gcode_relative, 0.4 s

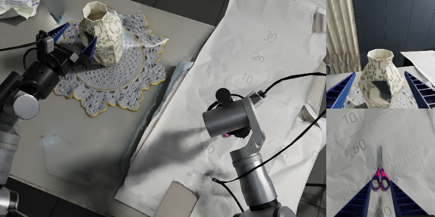R 547 -71 77, 41 -11 -91, -41 -91 -7, 40. L 542 457 255, 100 -7 0, -7 -100 2, 102. Camera 150 -7 1053, 32 16 -93, 43 -90 0

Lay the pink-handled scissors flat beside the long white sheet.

T1 G91 G1 X16.7 Y-4.0 Z-37.4 A-0.5 B-0.1 C0.1 S41.2
T2 G91 G1 X0.0 Y0.0 Z0.0 A0.0 B0.0 C0.0 S103.4
